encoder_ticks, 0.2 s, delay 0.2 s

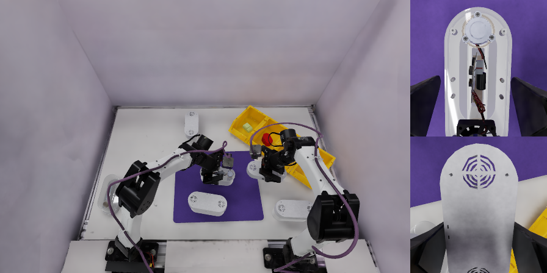R joints 4 96 78 -65 -29 -74, 311 -228 130, 6 49 -87, 99 -17 -2, 70. L joints -36 117 82 -28 37 49, 326 -25 60, -5 -70 -71, -100 7 1, 86. Camera -83 6 989, 55 3 -84, 4 -100 -1
2096,3137,2933,1306,1721,1209,70,1641,3374,2984,1724,2470,2605,86

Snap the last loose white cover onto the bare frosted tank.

2096,3137,2933,1306,1721,1209,30,1655,3320,3066,1601,2489,2590,87
